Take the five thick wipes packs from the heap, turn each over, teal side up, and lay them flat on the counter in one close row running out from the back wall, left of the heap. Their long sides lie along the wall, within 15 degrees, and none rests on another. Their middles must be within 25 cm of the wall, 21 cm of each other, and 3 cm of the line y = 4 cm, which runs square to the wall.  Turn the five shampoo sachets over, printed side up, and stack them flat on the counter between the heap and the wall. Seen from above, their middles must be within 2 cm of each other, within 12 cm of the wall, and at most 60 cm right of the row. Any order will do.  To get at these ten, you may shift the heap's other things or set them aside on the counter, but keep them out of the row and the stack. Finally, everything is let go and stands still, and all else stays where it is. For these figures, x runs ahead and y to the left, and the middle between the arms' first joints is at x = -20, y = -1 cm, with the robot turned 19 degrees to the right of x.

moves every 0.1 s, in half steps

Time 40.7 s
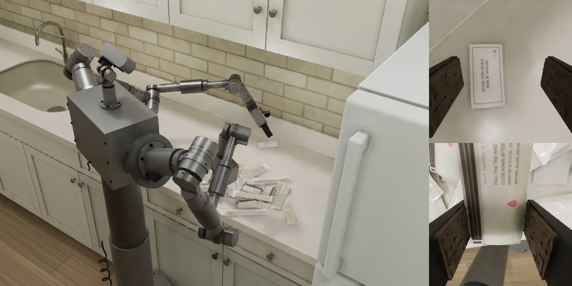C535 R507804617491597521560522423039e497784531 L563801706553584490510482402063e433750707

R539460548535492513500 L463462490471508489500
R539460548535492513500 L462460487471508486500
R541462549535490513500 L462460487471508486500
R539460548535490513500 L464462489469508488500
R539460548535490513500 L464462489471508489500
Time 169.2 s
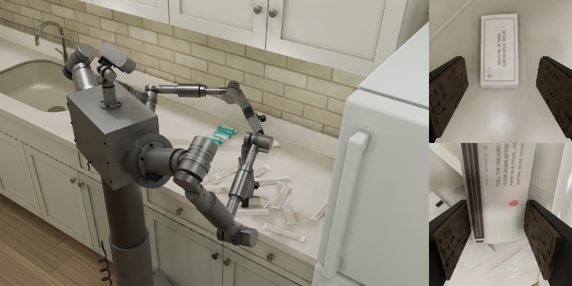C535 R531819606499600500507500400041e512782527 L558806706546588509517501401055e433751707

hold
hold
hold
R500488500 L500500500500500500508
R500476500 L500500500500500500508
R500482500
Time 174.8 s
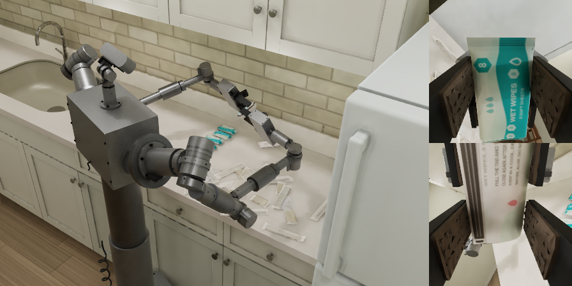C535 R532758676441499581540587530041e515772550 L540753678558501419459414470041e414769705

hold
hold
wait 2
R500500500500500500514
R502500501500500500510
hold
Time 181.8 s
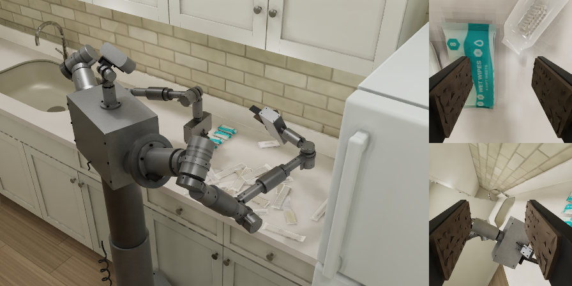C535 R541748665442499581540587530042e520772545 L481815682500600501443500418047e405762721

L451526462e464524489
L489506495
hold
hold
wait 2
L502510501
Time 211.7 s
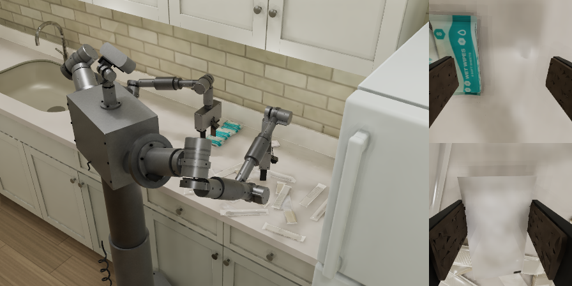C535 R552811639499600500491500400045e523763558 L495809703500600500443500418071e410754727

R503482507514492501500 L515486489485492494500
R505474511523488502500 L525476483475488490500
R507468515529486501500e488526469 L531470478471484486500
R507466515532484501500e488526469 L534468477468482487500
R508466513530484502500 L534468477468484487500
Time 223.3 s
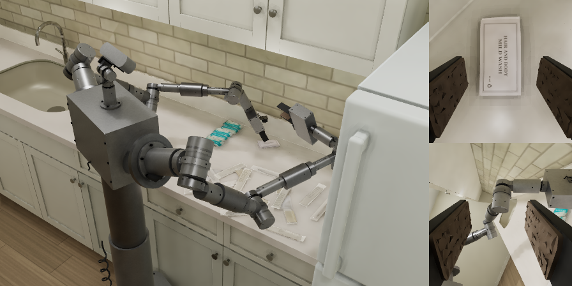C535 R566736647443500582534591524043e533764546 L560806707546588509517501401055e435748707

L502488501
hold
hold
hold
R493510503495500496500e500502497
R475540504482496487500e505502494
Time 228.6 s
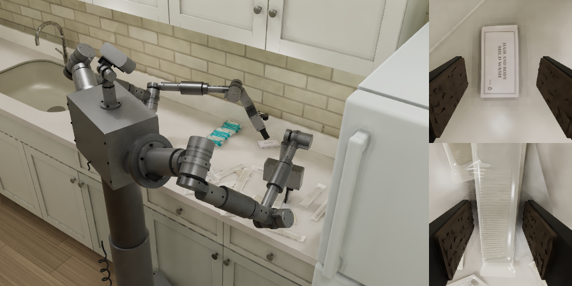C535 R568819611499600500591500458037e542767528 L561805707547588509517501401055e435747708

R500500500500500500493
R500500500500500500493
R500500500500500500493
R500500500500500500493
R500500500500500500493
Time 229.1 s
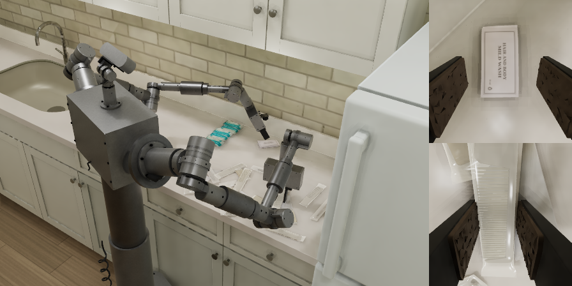C535 R568819611499600500591500458028e542767528 L561805707547588509517501401055e435747708

R500500500500500500493
R500500500500500500495
R500500500500500500506
hold
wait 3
R500480500
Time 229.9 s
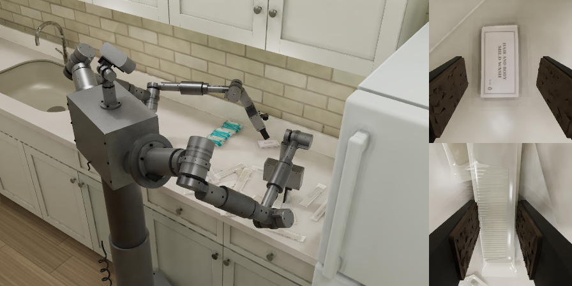C535 R568819611499600499591500458028e542767528 L561805707547588509517501401055e435747708

R500460500
R500474500
R502492501
hold
hold
R494500508500492500500e499498504
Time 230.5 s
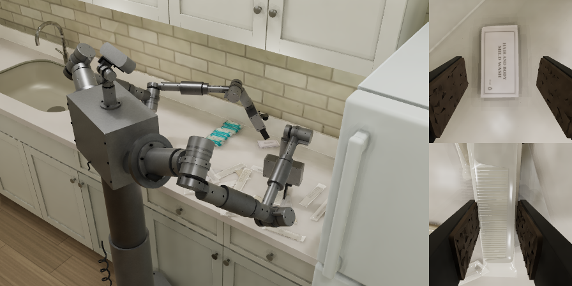C535 R568815611499600500591500459028e543766530 L561805707547588509517501401055e435747708

R477504532502470501500e499494522
R458508561502446501500e498488540
R444510578500430500500e495484555
R442508577500428500500e493482557
R450508562501440498500e493484547
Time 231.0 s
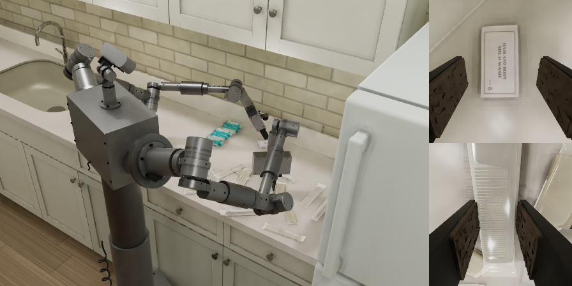C535 R556817626499600500599501511028e542763540 L561805707547588509517501401055e435747708

R469504539501462498500e496488529
R488500516500486500500e499494514
R496500505
hold
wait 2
R500506500
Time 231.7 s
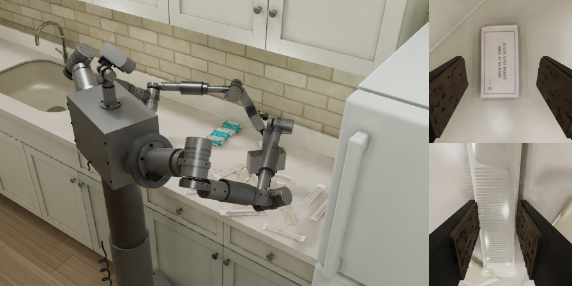C535 R553818630499600500597501522028e541762543 L561805707547588509517501401055e435747708

R500512500
R500512500
R500510500
R500506500500498500514
R500502500500498500512
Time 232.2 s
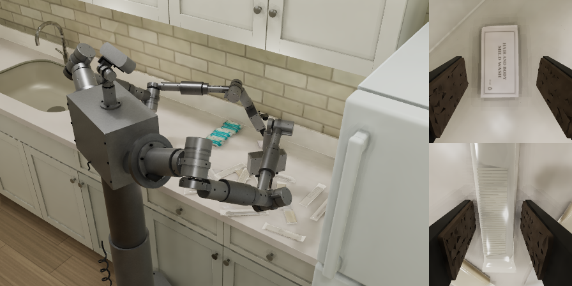C535 R554819630499600500597501522038e541762543 L561805707547588509517501401055e435747708

hold
hold
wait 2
R500480500
R500460500
R500448500500500500518e499492512
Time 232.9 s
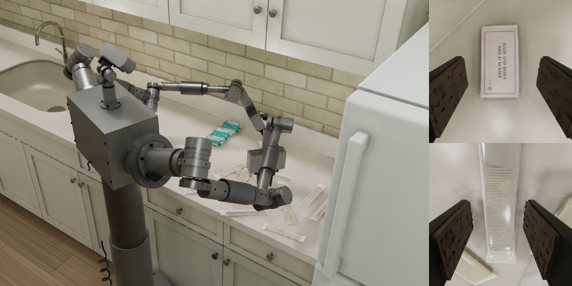C535 R553815630499600500597501523046e542761543 L561805707547588509517501401055e435747708

R500442500500502500518e499492514
R503466500500502500506
R500492500
hold
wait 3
R524494470500508500500e509504477
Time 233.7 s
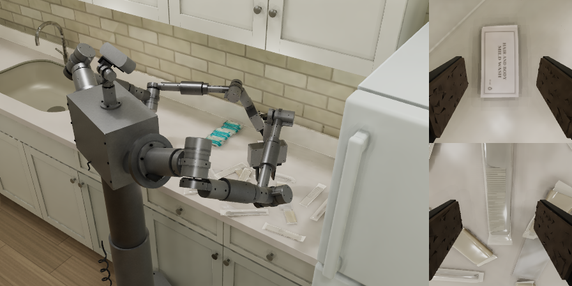C535 R554809629499600500598501522058e542761543 L561805707547588509517501401055e435747708

R577480400500528500500e530514421
R612468342500542500500e542516377
R592474359498536499500e531510392
R541488433498516499500e514504451
R508498486
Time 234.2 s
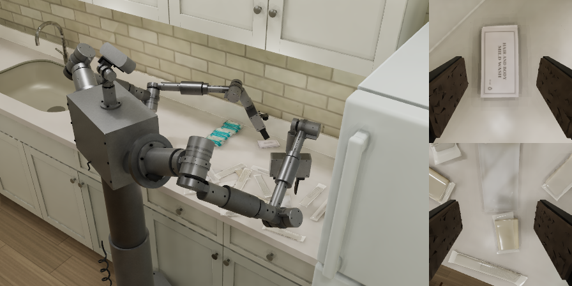C535 R572803604500600499600500498058e548763524 L561805707547588509517501401055e435747708

hold
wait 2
R503530507500498500500e494506498
R505588516500494500500e482518494
R505600516500494500500e479520495
R501554506e488510496
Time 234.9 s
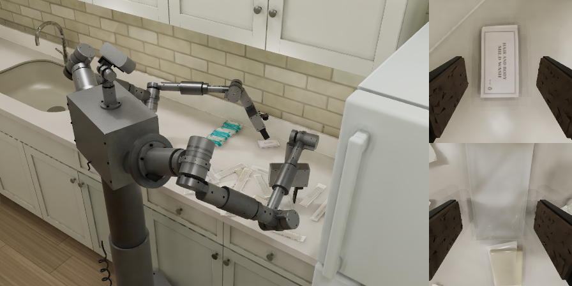C535 R572818606499600499600501501058e546766524 L561805707547588509517501401055e435747708

R498512499
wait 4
R502504501
R503508500
R503508500
R503508500
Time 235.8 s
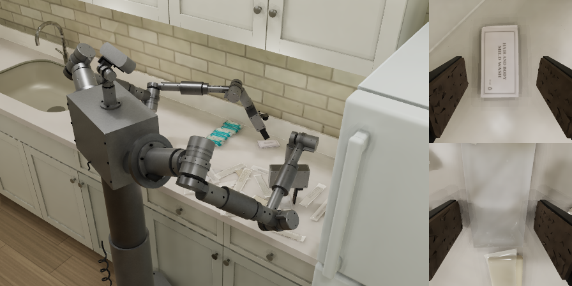C535 R573819607499600500600501501058e545766524 L561805707547588509517501401055e435747708

R502506501
R502506501
R500508500
R500508500
R500508500
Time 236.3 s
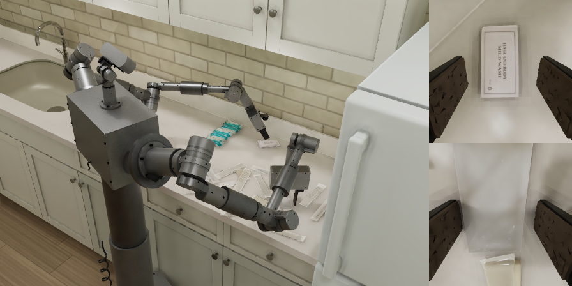C535 R574821607499600500600501501058e545766523 L561805707547588509517501401055e435747708

R500506500
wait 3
R500498500
R498496499
hold
hold
R500500500500500500495
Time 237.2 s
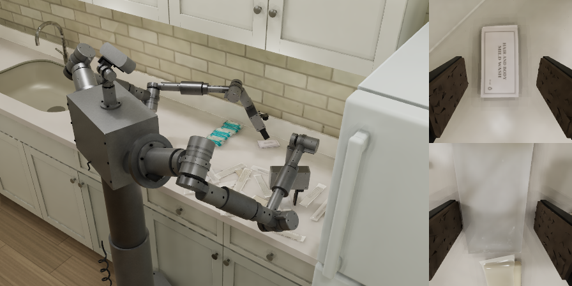C535 R574821607500600500600500501057e545766523 L561805707547588509517501401055e435747708

R500502500499500502495
R500500500499500502493
R500500500500500500493
R500500500500500500493
R500500500500500500493
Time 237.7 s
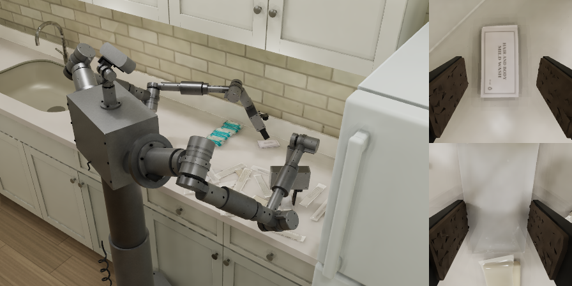C535 R574821607500600500600500501047e545766524 L561805707547588509517501401055e435747708

R500500500500500500493
R500500500500500500495
R500500500500500500495
R500500500500500500506
hold
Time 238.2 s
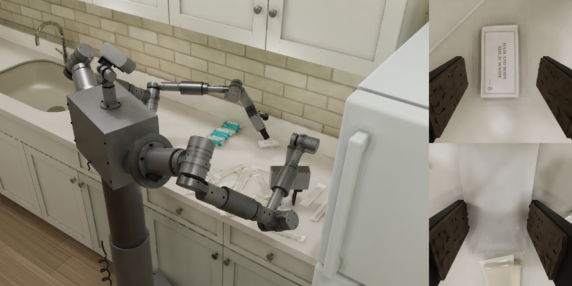C535 R574821607500600500600500501046e545766523 L561805707547588509517501401055e435747708

hold
hold
hold
R504494495 L500500500500500500516
R507488487 L500500500500500500516
R504480491 L500500500500500500505
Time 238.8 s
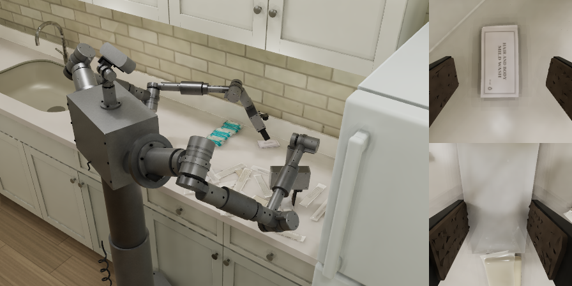C535 R574820605499600500600501502046e545766523 L561805707547588509517501401071e435747708

R502474497
R500482500
R500482500
R500476500
R502470501
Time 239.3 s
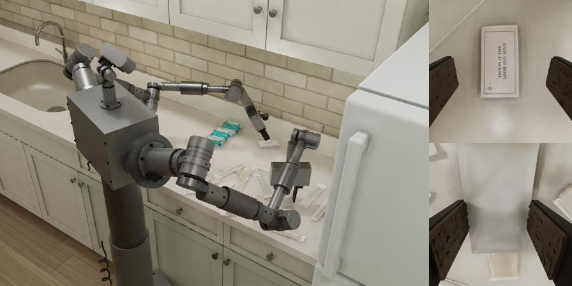C535 R573814605499600499600501502046e547765523 L561805707547588509517501401071e435747708

R502472501
R496474512505502506500 L496492495494500495500
R494474523512504514500 L494480488485500489500
R491466536519508521500 L488468482477500484500
R487458545523510526500 L486462478472500480500
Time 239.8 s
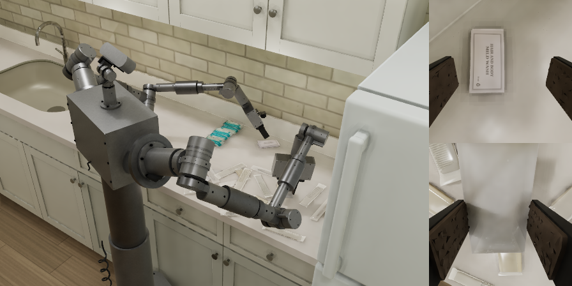C535 R572806610488599510599513498046e547763525 L559800703554584498516487402071e429752711

R484456550523510529500 L486460478468500479500
R484456550523510529500 L486460478468500479500
R484454550525510530500 L485458477470498481500
R485454548525510530500 L486458475470500481500
R485454548523510529500 L489458475469500478500
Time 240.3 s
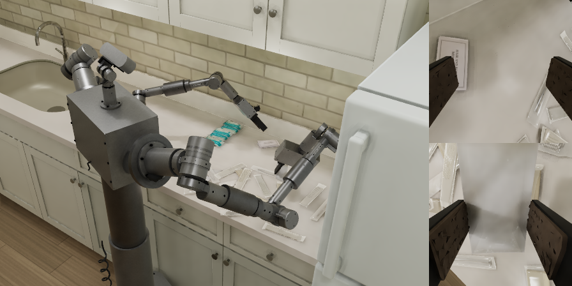C535 R568794623464587533592540495046e546763531 L556788697569568475511457410071e417761713

R484454550523510529500 L488458476469498478500
R482454549526510529500 L489460475468500479500
R482454549526512529500 L490458473468500479500
R482452549523512529500 L492456474468500479500
R483454547523510529500 L491456471471500479500
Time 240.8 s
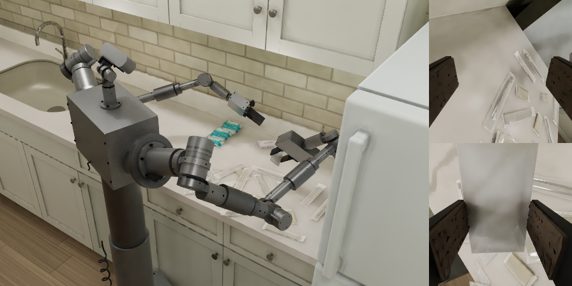C535 R564782636448565555577563498046e542764536 L554776690580544459499432426071e407770709

R483454547525510530500 L493456473471498479500
R482454546525510530500 L493458473468500479500
R480452548523510529500 L494458474468500479500
R480454548523510529500 L497456473468500479500
R479454546525510530500 L499456470468500479500
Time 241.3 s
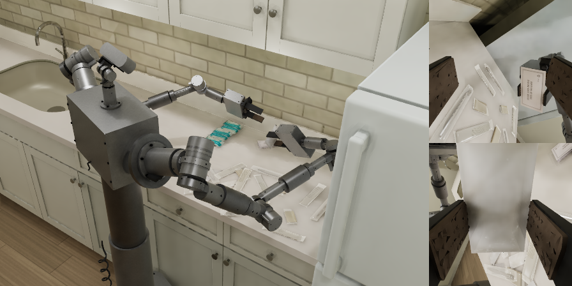C535 R559769648440535572558581508046e535766541 L553764682586514450484416448071e402776699

R480454545525510530500 L501454471468500479500
R478454544523510529500 L503454472468500479500
R477454545523510529500 L507454473468500479500
R479460539521508525500 L509460477471500482500
R479466532519508521500 L510466480475500484500
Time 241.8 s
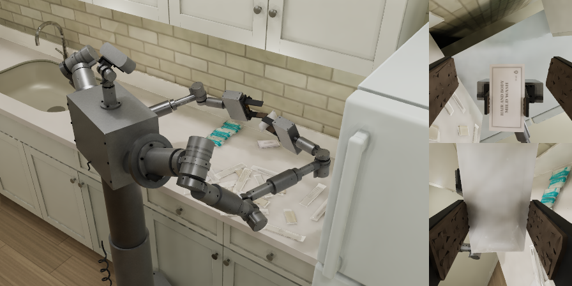C535 R554758659442504581537590522046e525769547 L554753676586484451468410472071e403780687

R480472528511504513500 L515470476487500491500
R477478528 L518474471
R484480525 L517482473
R486482522 L515484479e506494512
R492490511 L508490489500500500495e502496514
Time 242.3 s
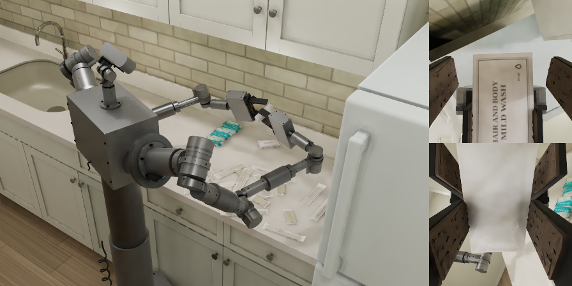C535 R550753665443499582534591524046e522768550 L558748669585480451465410476070e407779684

R498498503 L502496497500500500495
L500500500500500500493
L500500500500500500493
L500500500500500500493
L500500500500500500493
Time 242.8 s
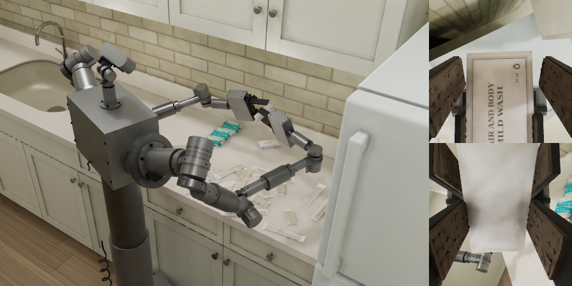C535 R549752665443499582534591524046e522768550 L558747668585480451465410476058e407779684

L500500500500500500493
L500500500500500500493
L500500500500500500493
L500500500500500500493
L500500500500500500493
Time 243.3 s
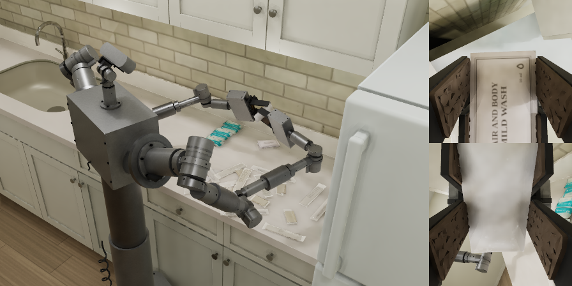C535 R549752665443499582534591525046e522768550 L559747668585480451465410476047e407779684

L500500500500500500493
L500500500500500500495
L500500500500500500493
L500500500500500500506
hold
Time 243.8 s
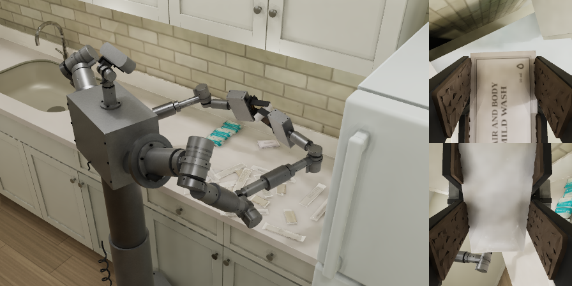C535 R549752665443499582534591525046e522768550 L559747668585480451465410476045e407779684

hold
hold
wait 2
R500500500500500500514
R500500500500500500513
hold
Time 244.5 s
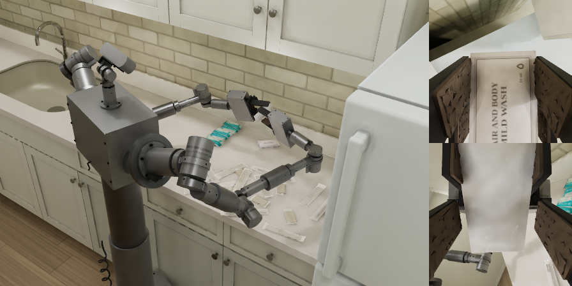C535 R549752665443499582534591524059e522768550 L559747668585480451465410476045e407779684

hold
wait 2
R517478473
R537458445
R547450435
R547452435
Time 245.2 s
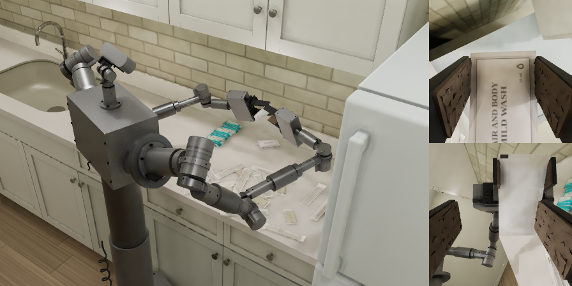C535 R556744656442500582534591524059e526768547 L559747668585480451465410476045e407779684

R547452435
R548452434
R528472461
R508492489
hold
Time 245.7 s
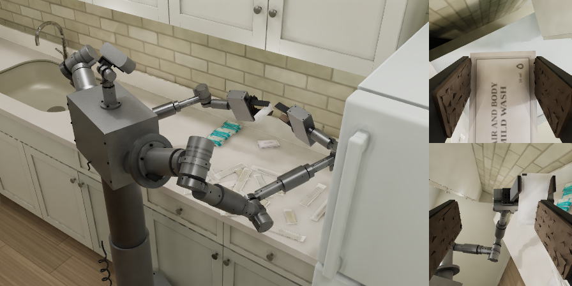C535 R564736645443499582534591525059e532766544 L559747668585480451465410476045e407779685

hold
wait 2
L506510485505504504500e506496505
L520536448516512512500e524486518
L535574407532524521500e549468531
L540614391549532531500e571450542
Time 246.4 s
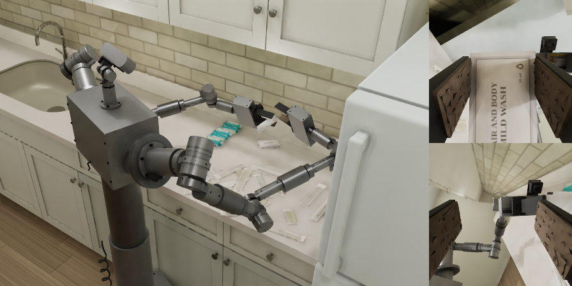C535 R564736645443499582534591525059e532766544 L563760656580499440472411465045e414774689

L538646409565532540500e586432548
L533668465577526544500e594416548
L528666543586514545500e593402545
L526640625592502544500e588394539
L526590689592490540500e582388530
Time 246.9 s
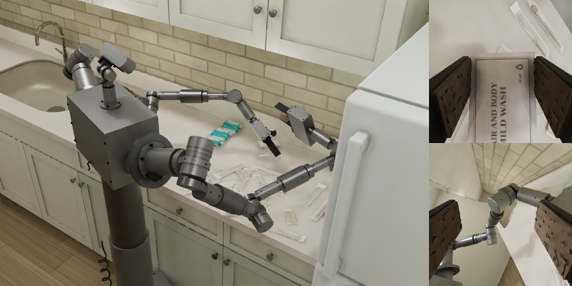C535 R564736645443499582534591525059e532766544 L570801665556572458497451413045e436752699

L523532727584480531500e568394522
L519482723574478521500e551406515
L511460683557480514500e536428509
L507460614533486506500e521456505
L503480547512494501500e508484503
